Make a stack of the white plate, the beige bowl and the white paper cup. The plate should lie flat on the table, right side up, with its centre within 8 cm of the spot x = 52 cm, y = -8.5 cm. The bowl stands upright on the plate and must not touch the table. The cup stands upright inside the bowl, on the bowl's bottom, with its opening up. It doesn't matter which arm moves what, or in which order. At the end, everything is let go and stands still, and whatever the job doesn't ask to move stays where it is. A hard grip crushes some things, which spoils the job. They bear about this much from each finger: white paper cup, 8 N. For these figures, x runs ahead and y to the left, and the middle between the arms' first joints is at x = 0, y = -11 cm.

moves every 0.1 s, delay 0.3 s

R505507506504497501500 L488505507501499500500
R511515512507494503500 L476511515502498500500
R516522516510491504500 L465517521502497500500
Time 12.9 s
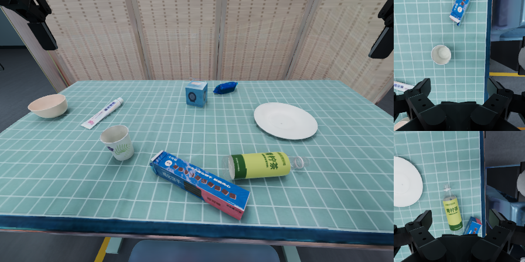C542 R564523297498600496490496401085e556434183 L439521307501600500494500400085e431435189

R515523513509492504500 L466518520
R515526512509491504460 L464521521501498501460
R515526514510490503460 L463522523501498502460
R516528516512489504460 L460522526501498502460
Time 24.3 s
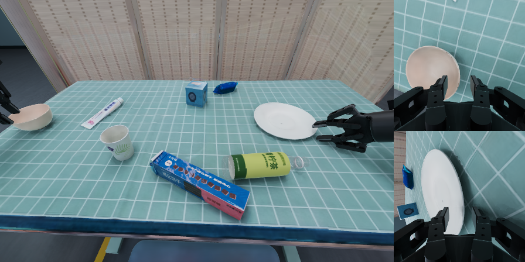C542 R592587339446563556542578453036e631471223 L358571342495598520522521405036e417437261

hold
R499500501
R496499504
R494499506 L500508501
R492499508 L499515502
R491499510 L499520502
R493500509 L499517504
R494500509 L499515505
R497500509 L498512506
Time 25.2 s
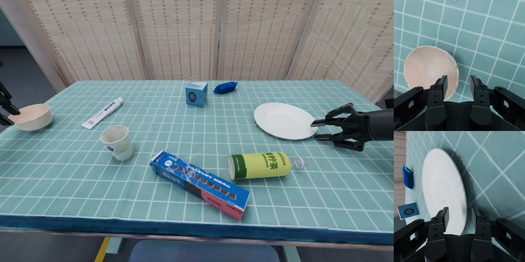C542 R590586340445563555542578453036e631471224 L358573342495598520523520405036e417438263

R497500510 L496511507
R498501510 L495510508
R497501511 L495510508
R497501511 L494511508
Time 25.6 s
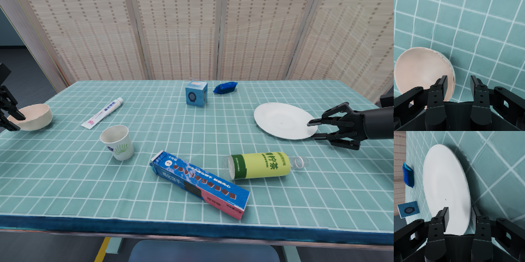C542 R589586340444563555542578454036e631471225 L359577342495598519524520405036e416440266

R498501511 L495509508
R499501511 L495507507
R500501510 L495504507
R501501509 L495502507
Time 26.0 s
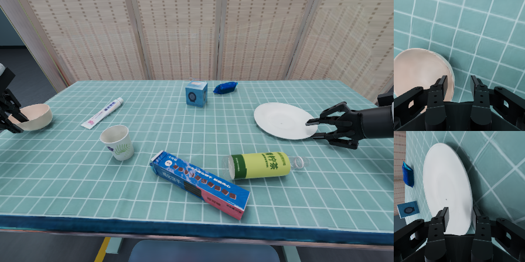C542 R588586341444563554543578453036e630471226 L359580342494598519524520405036e416441267

R501501509 L495500506
R501501509 L495500506
R500501508 L496500505
R499501507 L497501503
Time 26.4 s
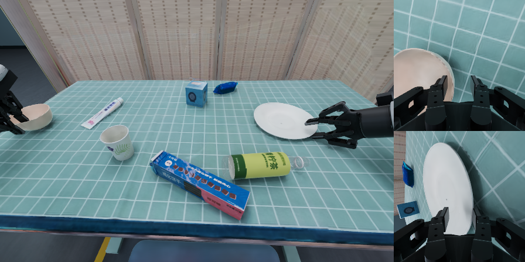C542 R588586341445563554543577453036e630471227 L359581343494598519523520405036e415442268

R498501504 L499501502
R499500502
hold
hold
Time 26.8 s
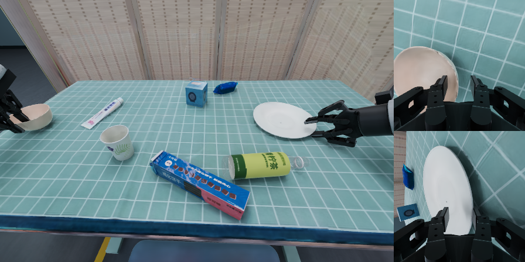C542 R588586343446563555543577453036e630472228 L357581344495598520522521405036e414442269

hold
hold
hold
hold
